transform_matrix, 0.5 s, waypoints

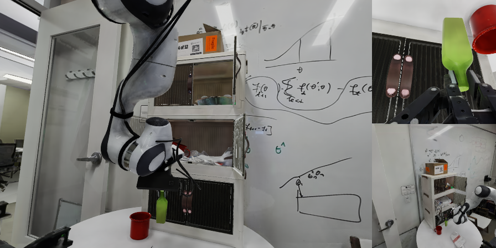R 657 -23 205, 57 23 -79, -37 93 0, 20. Camera 3 -410 423, 91 41 8, 41 -91 4
matrix: -0.736 -0.369 0.567 0.657 -0.291 0.930 0.226 -0.023 -0.611 0.002 -0.792 0.205; gripper: 0.020

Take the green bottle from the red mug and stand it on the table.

matrix: -0.775 -0.067 0.629 0.642 -0.051 0.998 0.043 -0.124 -0.630 0.001 -0.776 0.168; gripper: 0.000
